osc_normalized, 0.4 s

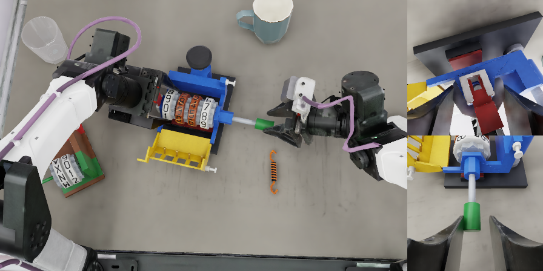R 304 -59 92, 23 92 -32, 97 -23 2, 35. L 345 151 82, 22 -32 -92, 92 -23 31, 62. Camera 14 6 891, 31 8 -95, 3 -100 -7

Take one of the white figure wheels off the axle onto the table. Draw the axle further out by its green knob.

[0.004, -0.006, 0.004, -0.004, 0.001, -0.001, 0.22, 0.000, 0.000, 0.000, 0.000, 0.000, 0.000, -0.13]
